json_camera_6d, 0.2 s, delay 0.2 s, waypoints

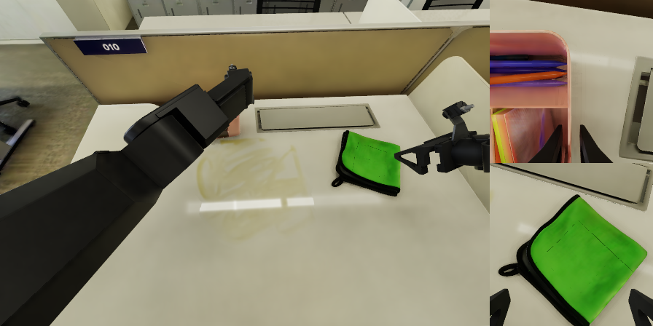R 442 -33 483, -22 -10 97, 93 -32 18, 99. L -29 -204 691, -6 17 98, 98 -17 9, 14. Base. Camera 581, 0 -50 -87
{"right": {"position": [0.442, -0.033, 0.483], "rotation": [-0.290, -0.942, -0.167, 0.931, -0.318, 0.177], "gripper": 0.099}, "left": {"position": [-0.029, -0.204, 0.691], "rotation": [-0.183, -0.971, 0.154, 0.981, -0.171, 0.093], "gripper": 0.014}, "base": [0.000, 0.000, 0.000]}

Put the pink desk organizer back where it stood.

{"right": {"position": [0.443, -0.034, 0.484], "rotation": [-0.280, -0.945, -0.167, 0.936, -0.308, 0.173], "gripper": 0.100}, "left": {"position": [-0.027, -0.193, 0.689], "rotation": [-0.186, -0.970, 0.158, 0.980, -0.172, 0.095], "gripper": 0.015}, "base": [0.000, 0.000, 0.001]}
